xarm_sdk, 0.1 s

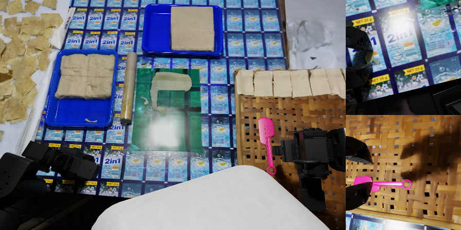R 268 -335 154, 17 -25 -95, 5 97 -24, 36. L 251 309 12, -5 -16 -99, -94 35 -1, 25. Camera 155 17 871, 32 -1 -95, -4 -100 0
right.set_servo_cartesian([268.5, -334.5, 153.9, -165.9, 10.1, 179.4])
right.set_gripper_position(333)
left.set_servo_cartesian([250.9, 308.8, 11.8, -179.6, -9.8, -110.7])
left.set_gripper_position(228)

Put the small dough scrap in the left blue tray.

right.set_servo_cartesian([268.3, -334.3, 153.7, -165.9, 10.1, 179.5])
right.set_gripper_position(334)
left.set_servo_cartesian([251.7, 309.0, 17.9, -179.6, -9.8, -110.6])
left.set_gripper_position(0)
